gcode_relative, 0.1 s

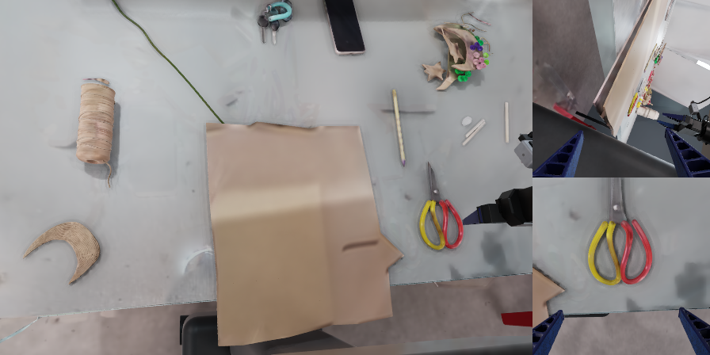R 214 -334 143, 0 0 -100, 0 -100 0, 102. L -7 177 53, 73 -61 -32, 42 2 91, 76. Camera 154 199 700, 23 -20 -95, -4 -98 20

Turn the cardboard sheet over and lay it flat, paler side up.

T1 G91 G1 X0.0 Y0.0 Z0.0 A0.0 B0.0 C0.0 S103.4
T2 G91 G1 X1.2 Y-2.2 Z-11.1 A0.0 B0.0 C-0.1 S74.8
